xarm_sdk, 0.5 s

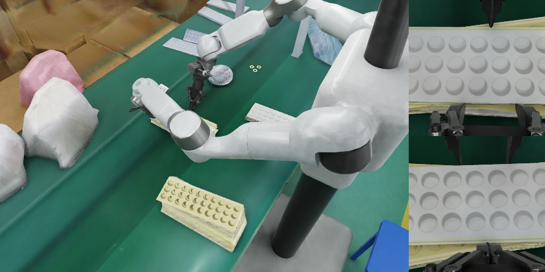R 595 -94 62, 5 38 -92, 99 -14 0, 0. L 610 19 64, -5 -39 -92, -99 12 0, 63. Camera 32 686 1031, 34 -55 -76, -85 -53 0
right.set_servo_cartesian([595.2, -94.1, 62.5, -179.8, -22.6, 82.0])
right.set_gripper_position(0)
left.set_servo_cartesian([610.1, 19.0, 63.7, -180.0, -23.0, -96.9])
left.set_gripper_position(597)

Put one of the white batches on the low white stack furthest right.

right.set_servo_cartesian([593.9, -78.5, 82.2, -180.0, -24.2, 83.1])
left.set_servo_cartesian([605.9, 5.6, 81.2, -180.2, -24.5, -98.0])
left.set_gripper_position(595)
